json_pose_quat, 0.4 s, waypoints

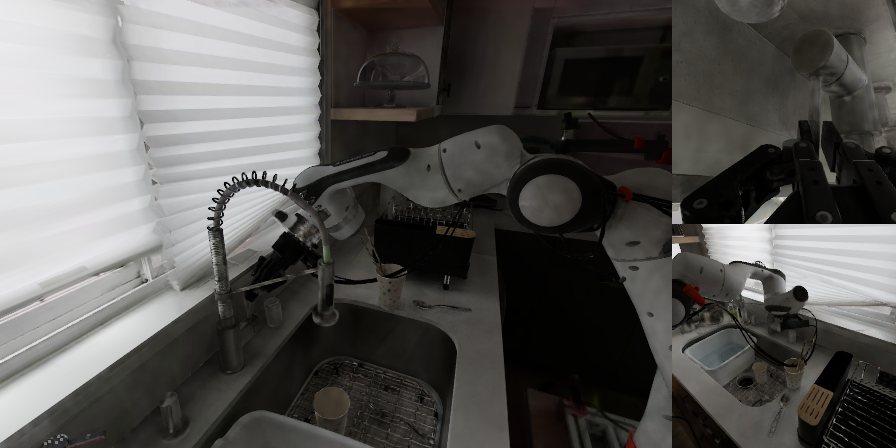R 790 26 134, 40 65 -65, -82 56 5, 10. Camera 329 527 558, 40 -84 -36, -90 -43 0
{"arm": {"position": [0.790, 0.026, 0.134], "rotation": [0.358, -0.415, 0.808, 0.216], "gripper": 0.010}}

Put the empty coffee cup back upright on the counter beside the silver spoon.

{"arm": {"position": [0.791, 0.041, 0.135], "rotation": [0.356, -0.424, 0.807, 0.205], "gripper": 0.035}}
